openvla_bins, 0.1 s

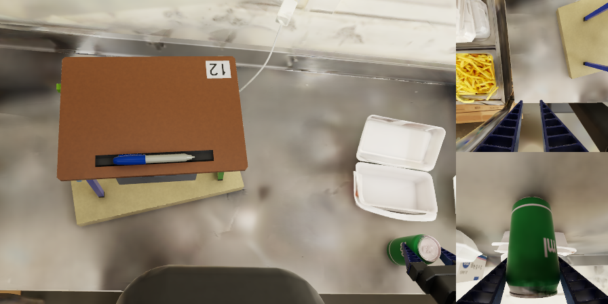R 429 214 834, -13 -39 91, -99 0 -14, 66. L -451 14 537, -14 15 98, 99 6 14, 27. Camera 878, 14 -32 -94

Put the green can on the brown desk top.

128 121 115 129 128 127 62 128 128 128 128 128 128 68
